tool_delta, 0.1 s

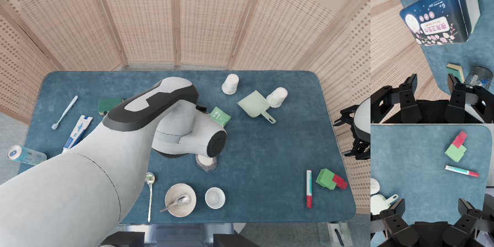R 481 579 176, 0 100 0, 2 0 -100, 85. L -78 646 325, -48 62 63, -26 58 -77, 50. Camera 856, 1 93 36, 100 -1 0

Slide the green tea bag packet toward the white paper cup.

R500500500500500500499 L598454499475508450500
